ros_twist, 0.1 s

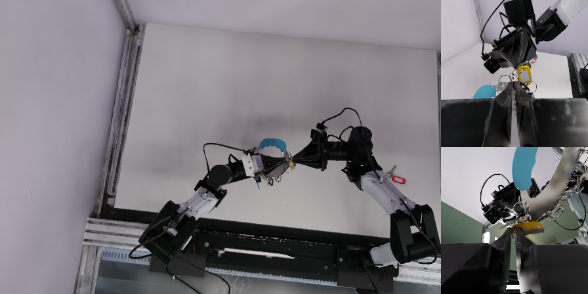R 276 -24 224, -6 99 -9, -55 -11 -83, 2. L 263 24 216, 35 -92 18, -94 -35 2, 2. Camera 11 173 1369, 23 3 -97, 11 -99 0

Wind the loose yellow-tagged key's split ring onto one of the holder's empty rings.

right_twist: {linear: {x: 0.004, y: -0.004, z: 0.000}, angular: {x: 0.00, y: 0.00, z: 0.00}}
right_gripper: {position: 0.000}
left_twist: {linear: {x: 0.002, y: 0.003, z: -0.001}, angular: {x: 0.00, y: 0.00, z: 0.00}}
left_gripper: {position: 0.000}
